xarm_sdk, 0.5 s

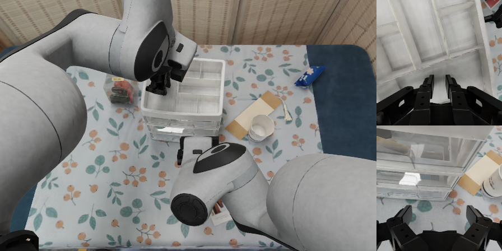R 471 -64 93, 60 -16 -78, -7 -99 14, 85. L 615 50 209, -1 -2 -100, -92 39 0, 20. Camera 223 -18 858, 39 1 -92, -1 -100 -1
right.set_servo_cartesian([471.5, -64.0, 93.1, 169.7, -37.3, 2.2])
right.set_gripper_position(850)
left.set_servo_cartesian([614.5, 50.3, 209.0, -179.9, -1.0, -113.0])
left.set_gripper_position(201)

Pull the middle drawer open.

right.set_servo_cartesian([478.1, -63.3, 83.7, 170.1, -37.4, 1.6])
left.set_servo_cartesian([614.4, 52.1, 190.8, -179.9, -0.1, -113.9])
left.set_gripper_position(203)
